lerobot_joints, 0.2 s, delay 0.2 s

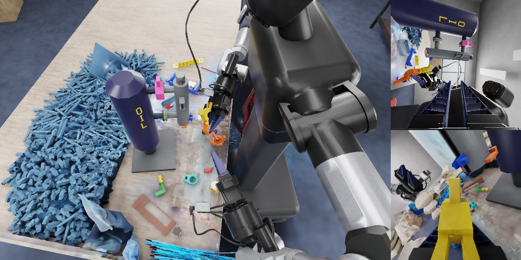R joints 1 -58 55 -132 -21 1 -52, 207 24 171, 45 87 -19, 65 -46 -61, 24. L joints 18 88 -34 -111 21 -74 -30, 213 193 313, 40 -89 22, 8 27 96, 24. Camera 278 469 887, -3 -53 -85, -100 5 0
{"right_j1.pos": 0.7, "right_j2.pos": -57.8, "right_j3.pos": 54.6, "right_j4.pos": -132.4, "right_j5.pos": -20.7, "right_j6.pos": 0.6, "right_j7.pos": -52.5, "right_grip.pos": 23, "left_j1.pos": 18.0, "left_j2.pos": 88.1, "left_j3.pos": -34.2, "left_j4.pos": -111.0, "left_j5.pos": 20.8, "left_j6.pos": -73.9, "left_j7.pos": -30.4, "left_grip.pos": 23}

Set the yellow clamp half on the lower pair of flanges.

{"right_j1.pos": -2.8, "right_j2.pos": -47.6, "right_j3.pos": 59.5, "right_j4.pos": -125.0, "right_j5.pos": -12.2, "right_j6.pos": -8.6, "right_j7.pos": -60.8, "right_grip.pos": 0, "left_j1.pos": 10.0, "left_j2.pos": 88.8, "left_j3.pos": -39.1, "left_j4.pos": -110.8, "left_j5.pos": 16.2, "left_j6.pos": -73.2, "left_j7.pos": -49.4, "left_grip.pos": 23}
